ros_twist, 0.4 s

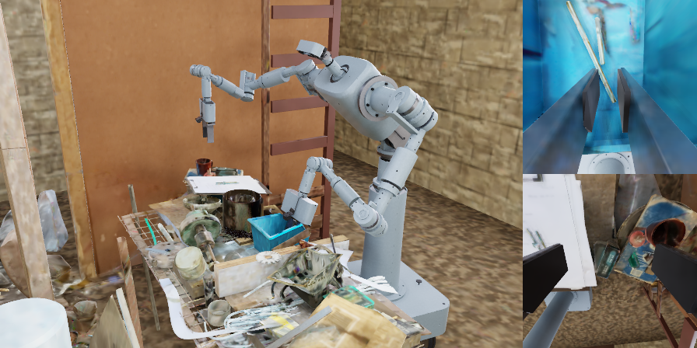R 477 -493 270, 0 0 -100, -3 -100 0, 88. L 333 143 23, 32 2 -95, 24 -97 6, 18. Camera 1001 1677 896, -32 -88 -34, -94 34 0

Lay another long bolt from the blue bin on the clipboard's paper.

right_twist: {linear: {x: 0.000, y: 0.000, z: 0.000}, angular: {x: 0.00, y: 0.00, z: 0.00}}
right_gripper: {position: 0.088}
left_twist: {linear: {x: -0.001, y: 0.003, z: -0.006}, angular: {x: 0.01, y: -0.01, z: 0.00}}
left_gripper: {position: 0.004}
